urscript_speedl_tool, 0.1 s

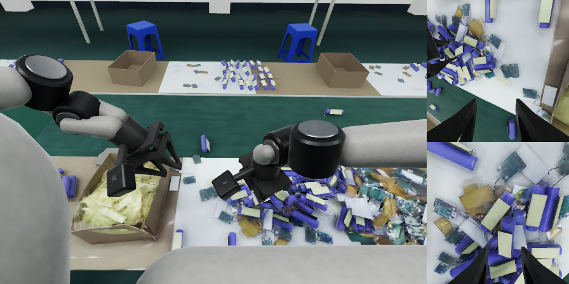R 105 434 257, 0 100 0, -42 0 91, 33. L -89 353 267, 57 82 -5, -82 57 -1, 40. Base. Camera 526, 0 72 70, 100 0 0

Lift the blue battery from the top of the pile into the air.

speedl(in_tool([-0.003, 0.034, 0.016, -0.11, 0.01, -0.11]), a=5) # right
rq_move(157) # right
speedl(in_tool([0.000, 0.000, 0.000, 0.00, 0.00, 0.00]), a=5) # left
rq_move(140) # left
set_base([0.000, 0.000, 0.00])
